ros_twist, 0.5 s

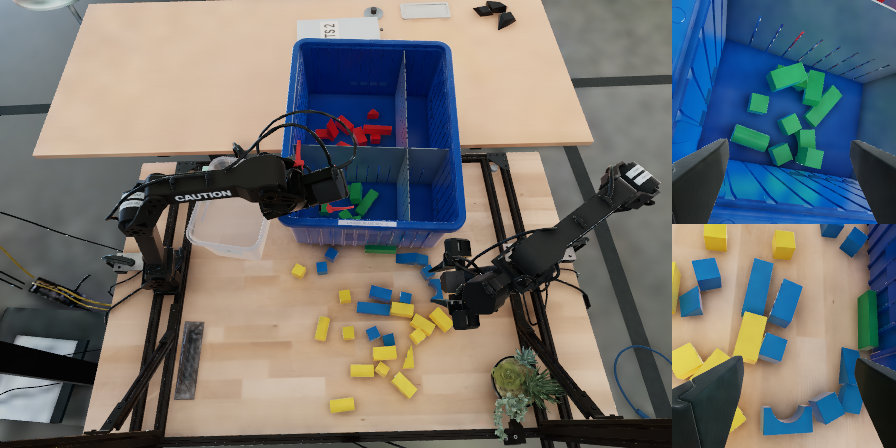R -69 -197 160, 18 59 -79, 97 3 24, 58. L 122 72 249, 52 -21 -83, 11 -94 31, 67. Camera -334 20 1026, 44 0 -90, -2 -100 -1

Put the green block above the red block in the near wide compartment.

right_twist: {linear: {x: 0.121, y: 0.087, z: -0.115}, angular: {x: 0.37, y: -0.14, z: -1.52}}
right_gripper: {position: 0.056}
left_twist: {linear: {x: -0.239, y: 0.172, z: -0.002}, angular: {x: -0.43, y: 0.41, z: -0.74}}
left_gripper: {position: 0.068}
